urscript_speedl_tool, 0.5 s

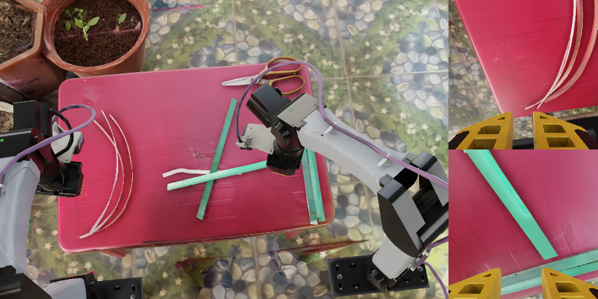R 131 948 273, 2 100 -2, 30 1 95, 26. L -317 889 198, 1 100 -2, 100 -1 -10, 11. Camera 1013, 0 95 30, 100 0 0

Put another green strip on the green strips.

speedl(in_tool([0.062, -0.016, 0.007, 0.00, 0.00, -0.48]), a=5) # right
rq_move(181) # right
speedl(in_tool([-0.003, -0.001, -0.002, 0.00, 0.00, -0.01]), a=5) # left
rq_move(227) # left
